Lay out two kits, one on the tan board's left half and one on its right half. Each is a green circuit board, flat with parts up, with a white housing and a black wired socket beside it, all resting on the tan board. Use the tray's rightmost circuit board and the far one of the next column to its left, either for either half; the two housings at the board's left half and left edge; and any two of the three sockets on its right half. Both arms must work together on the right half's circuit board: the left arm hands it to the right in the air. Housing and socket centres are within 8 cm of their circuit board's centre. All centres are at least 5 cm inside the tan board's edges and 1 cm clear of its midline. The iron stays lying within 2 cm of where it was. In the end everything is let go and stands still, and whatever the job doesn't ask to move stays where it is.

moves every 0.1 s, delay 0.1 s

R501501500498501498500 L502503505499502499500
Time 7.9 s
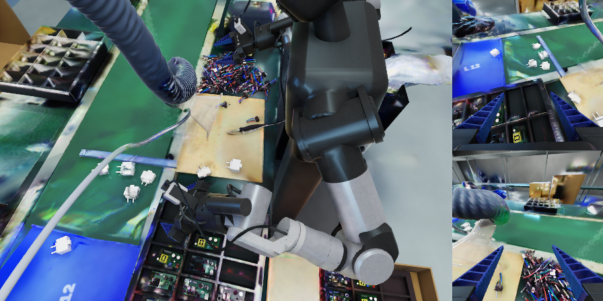C559 R489682475404525492492500600104e619637481 L462689319427560534541498591103e573660281

R502503499496502496500 L504506510497503498500
R504505498491503493460 L508511521495507496463
R506508498488505490460 L512515530493511494463
R509510498485508486460 L515520539491514493478
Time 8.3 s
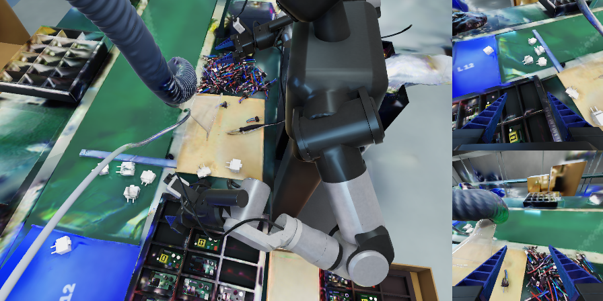C559 R490684475406532494497510599080e619635482 L464693324433565535547501588080e570660281

R510511497482509484474 L518524547491517492500
R509511496483510484486 L519525551492519491500
R510512497484512484500 L519525549492519491500
R508510496484513485500 L519526548493519492500
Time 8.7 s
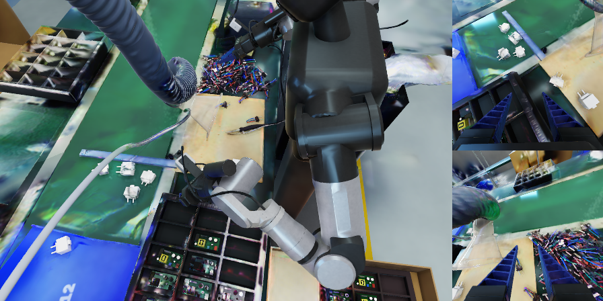C559 R495691474415553497518534592044e616633485 L472703342451577540567505574067e556663280

R508510496485514485500 L519526548494519492500
R508510496486515485500 L517523541495517493500
R509510496487516485500 L513519535496515494500
R509510495488518486500 L509514523497510496500
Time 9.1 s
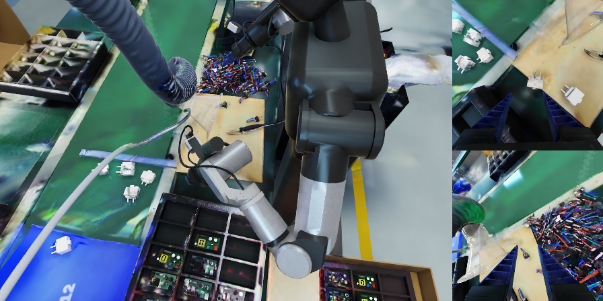C559 R499696473430571500547546575044e611637488 L479713360470585543584502554067e542667286

R510511494488518486500 L506508515499506497500
R510511493490519487500 L503504507499503499500
R510512495491520486500 L501502503
R510511492492520487500 L500501500
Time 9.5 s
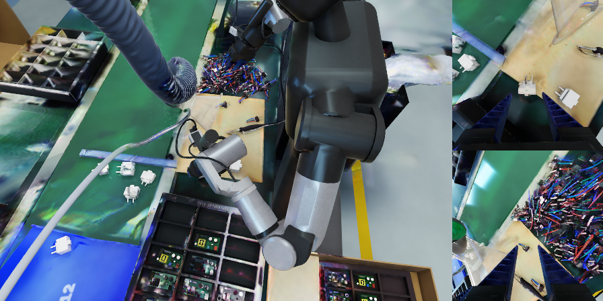C559 R505701472448585505576543549044e601643491 L481716366476587543588501547067e536669289

R511512494494522487500
R512512493495522488500
R511512493496522488500
R512512493498523488500
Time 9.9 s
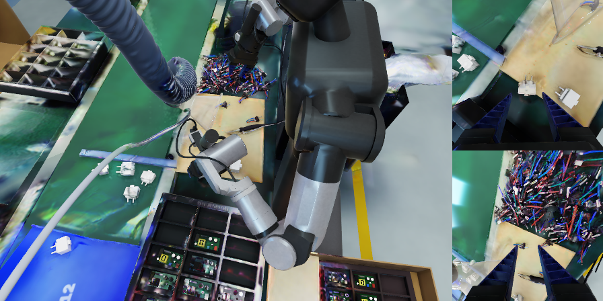C559 R510706469468594511594530516044e589650492 L481716366476587543588501547067e536669289

R511512493499524489500e466506503
R511512492500523489500e466502503
R513512494503523488500
R513512492504524490500
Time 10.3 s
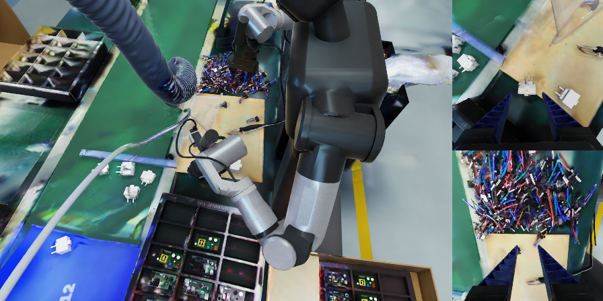C559 R515711466490598519597514479044e576653492 L481716366476587543588501547067e536669289

R513512493504523490500
R511511496505519491500e464480509
R509509497506516493500e468484504
R506506498504511495500
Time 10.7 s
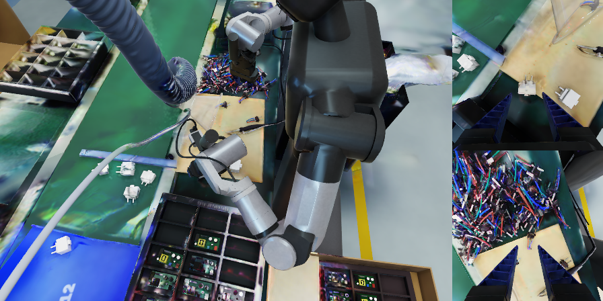C559 R520716463510597524586504449044e562648494 L481716366476587543588501547067e536669289

R504504499502507496500
R502502499501503498500
Re496495502
Re497495502
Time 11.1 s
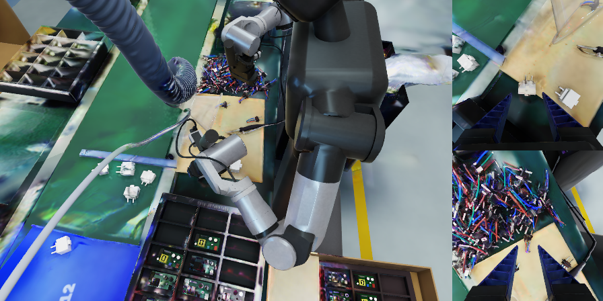C559 R522718463517595526581502441044e557647494 L481716366476587543588501547067e536669289

hold
hold
hold
R501504501500502500500 L500504501500502499500
R501508501 L499509503499504499500
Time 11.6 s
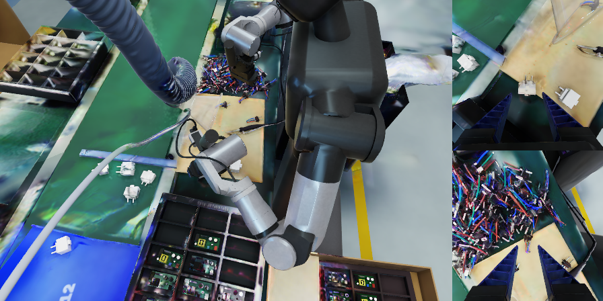C559 R522718463516595526581502441044e556646495 L481716366477587543589501546067e536669289

R502515502499503498500e497493503 L498515502499505499500
R502520502498504498500e496491504 L499520503499505499500
R501518505500503499500 L500520501
R501517502 L501517501
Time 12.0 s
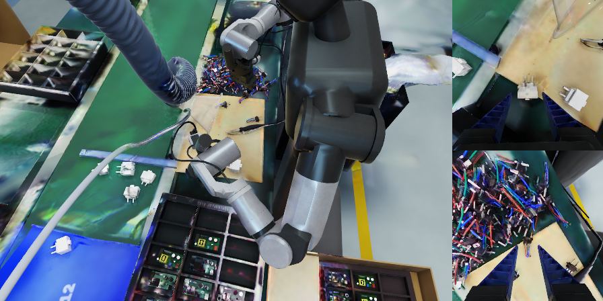C559 R522724463519595523578500438044e556644495 L480723367480588544592501540067e535669290

R501515500 L502514500
R502513500e494494501 L503513500
R502508500e492490503 L502508500
R500503502 L502505500
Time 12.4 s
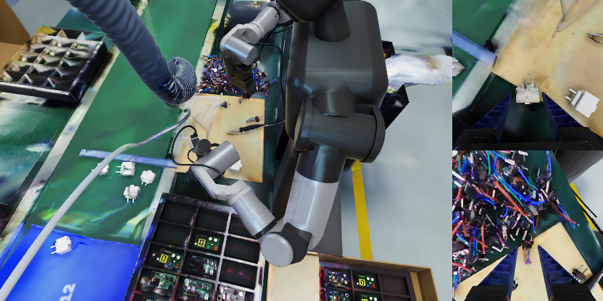C559 R522729463519595523578499437044e555645495 L480728367480588544592501540067e536670291

R500501501500500500460 L501502500500500500460
R500500501500500500460 L502502500500500500460
R500500501500500500471 L502501500500500500460
R500500500500500500475 L502501500500500500460
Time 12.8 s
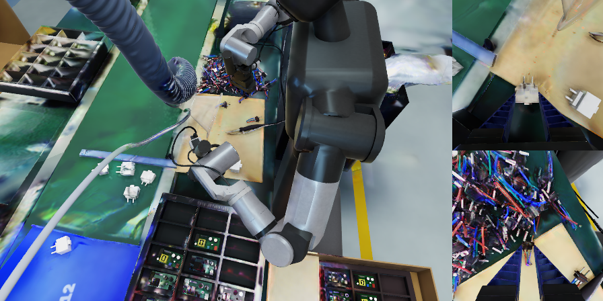C559 R522730463519595523578500437026e554643496 L480728367480588544592501540049e537670291

R500500500500500500475 L502501500500500500460
R500500500500500500475 L502501500500500500460
R500495500 L501496500
R500490500 L501491500
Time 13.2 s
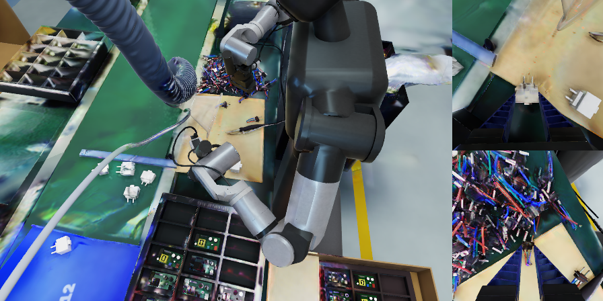C559 R523730463519595523578499437026e554643496 L481728367480588544592501540049e537670291

R499480500e493482506 L499479500
R498472500e491476508 L497470500
R497477500 L496474501
R499485500 L496482501
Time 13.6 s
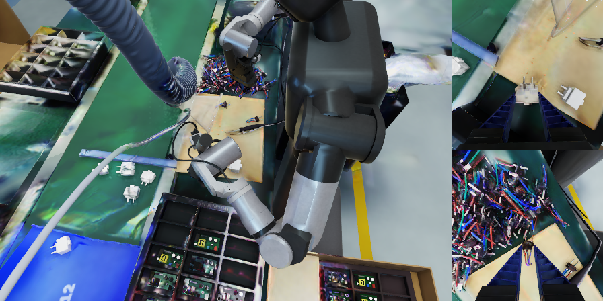C559 R523721464520595523578499437026e552637498 L482721367481588543592500540049e535669290

R499492500 L497490501
R499497500e496494501 L497495501
Re496496500 L498497501
L498497500
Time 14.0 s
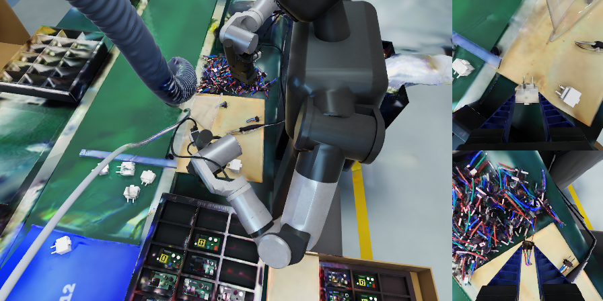C559 R522719464519595523578500437026e551634499 L481718367481588544592500540049e534669290

L497497501
L498498500
hold
hold
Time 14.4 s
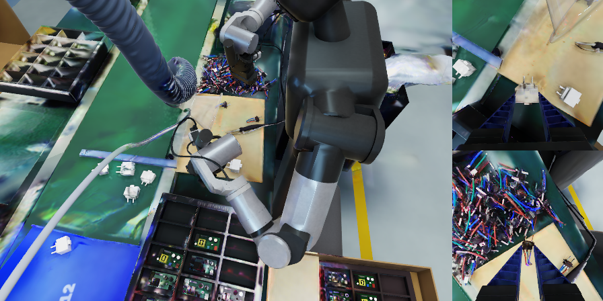C559 R522719464519595523578500437026e551634499 L481717367480588544592501540049e533669290

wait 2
L503500506
L506500512
L511501522
Re494492501 L514503528500502500490
Re493490501 L515509529
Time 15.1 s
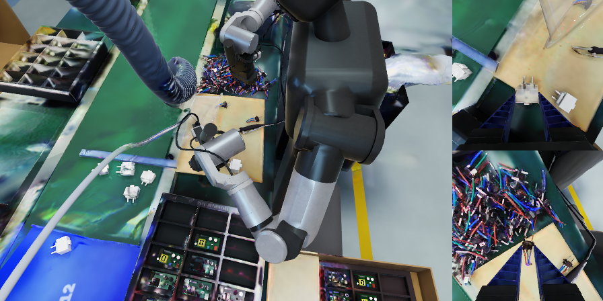C559 R522719464519595523578500437026e551634499 L483718373480588544591501541049e533671294

L513514526
R500500496 L509519515
R500500494500499500490 L504521507
R498500488500497500490 L502519500
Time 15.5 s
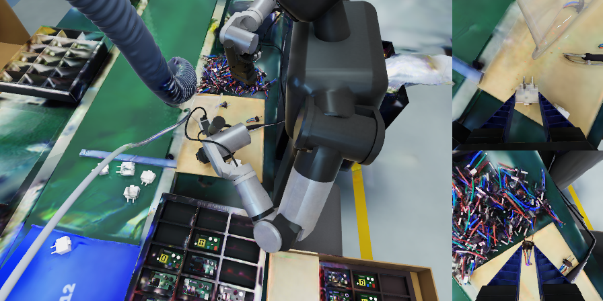C559 R522719463519595523578500437026e549632498 L487723381480587544592501539049e534674299

R497500483500495500490e482498494 L502514500
R497500476499493500490e477499490 L501508500
R497500473500492500490 L501505500
R497500467500491500490 L501503500499501500514
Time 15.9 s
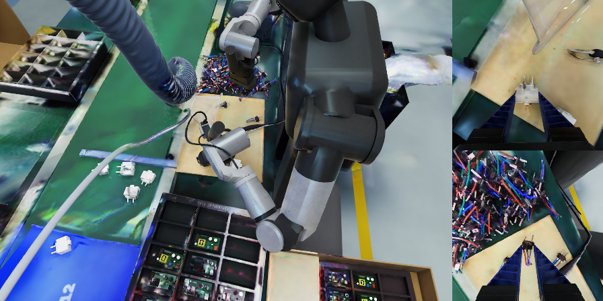C559 R521719455517595524583499444026e543634495 L488728381481588544592501539049e536675300

R496500463500490501490 L501502500499501500513
R496500462500490501490e466502475 L500501501500500500510
R496500463500490500490e464497473
R495499465500489500490 L500497500
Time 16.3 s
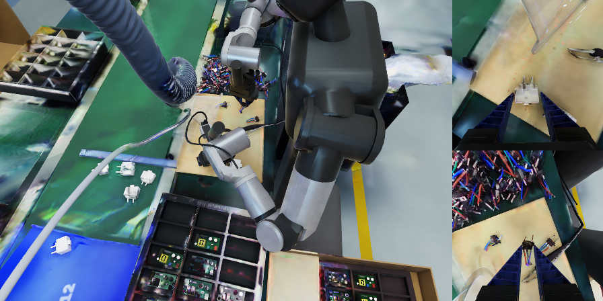C559 R520718438513596526590500455026e531640485 L488728381481588544592501539060e536675300

R496500465501490500490 L500493500
R496501465501490500490 L499483500
R495501465501490500490e469491462 L498477499
R494501466502490500490e469485460 L494473489499497499500
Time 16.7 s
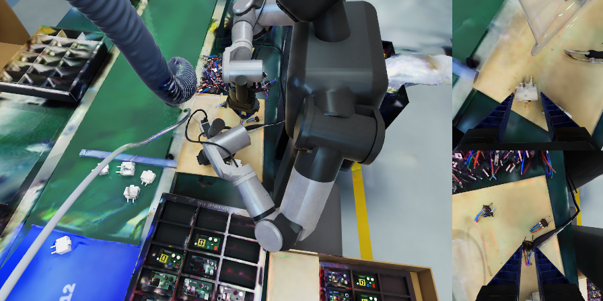C559 R519718422510596526595499469026e521643471 L488724381481588544592500539060e535674299

R493500468503489501490 L492472479498495498500
R495503471502491501490 L485475465498491498480
R495505475502492500490 L482479455497488497480
R495509481502494500490e485484470 L480483446496486496490e493477468
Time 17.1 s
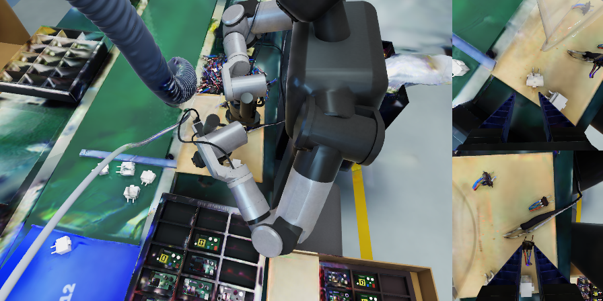C559 R517719406506596528599499484026e512641455 L484714370481590539588498548046e531671295

R495511485502495501490e486481474 L479484444496485497500e494472463
R493513494503497502490 L477487441496484497500
R496515498503498501490 L479489442496484496500
R496516503 L479492440496484497500e504472472
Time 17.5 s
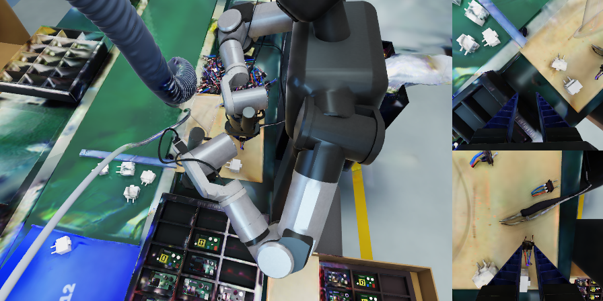C559 R517723399504596529600499490026e509639445 L476708347479593530575496566041e530661283

R498516505e496493495 L479494440496484497500e504469471
R498513507e496490497 L480497439496483497500
R495510507 L480498440497483497500
R496507507 L480500440497483498500
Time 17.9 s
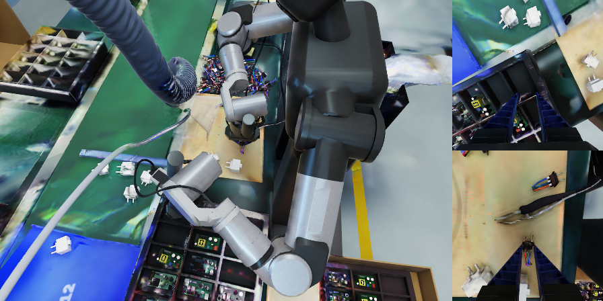C559 R517728398504596529600499491026e508639443 L468706322477595520557497582041e532651274

R496506507 L479500440497483498500e501479487
R497505507 L482500447497485498500e499479488
R497503506 L484500453497487499500
R497502506501500501514 L490501469498491499500
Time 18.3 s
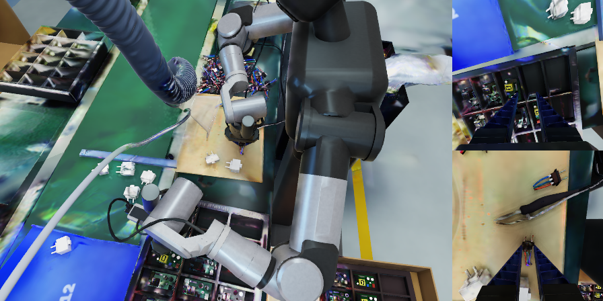C559 R517729398504595530600499491026e508639443 L460705299476597510538500593041e532645269

R497502506501500501512 L494500479499494499500
R497502507501500500509 L496499490
R497502507e497492500 L498499497
R497498505e496490499
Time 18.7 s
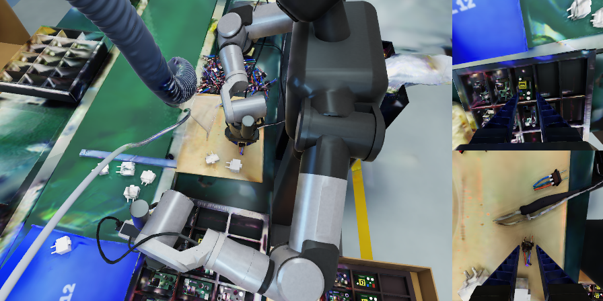C559 R517729399504595530600499491036e508639443 L457706292477597507531500595041e532643269

R497494503
R499486500
R499480499 Le501494497
R497478490496501501500 Le501494497
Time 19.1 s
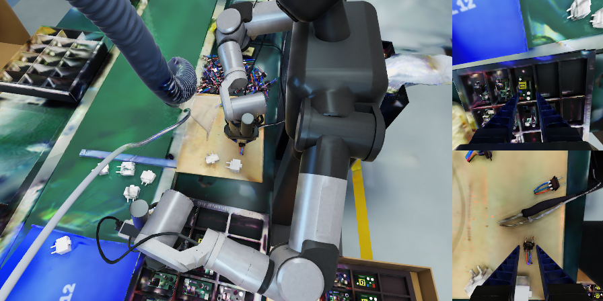C559 R516726399504595531600499491036e507635443 L457705292477597507531500595041e532643269

R495479482492502502500 L501501499
R492484468487503502525
R490490457484504502525
R490495457484505502514
